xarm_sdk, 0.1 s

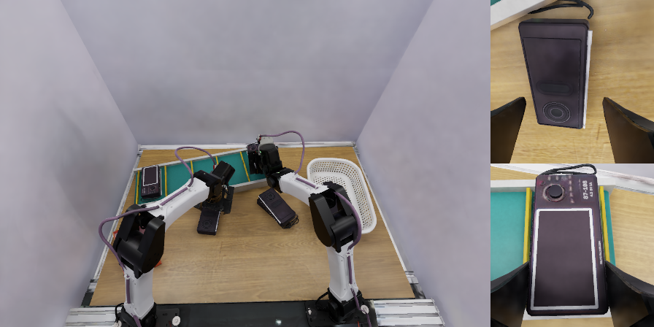R 556 -104 108, 88 14 -46, 17 -99 1, 76. L 362 102 72, 34 8 -94, -17 -98 -14, 86. Camera -66 -8 887, 62 -3 -78, -5 -100 -1
right.set_servo_cartesian([556.4, -104.4, 108.1, 178.4, -62.6, 11.1])
right.set_gripper_position(747)
left.set_servo_cartesian([361.8, 102.4, 71.7, -171.3, -18.7, -12.5])
left.set_gripper_position(846)

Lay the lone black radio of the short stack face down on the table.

right.set_servo_cartesian([556.3, -102.0, 109.9, 179.0, -62.7, 11.2])
right.set_gripper_position(602)
left.set_servo_cartesian([361.8, 102.4, 71.7, -171.3, -18.8, -12.5])
left.set_gripper_position(850)
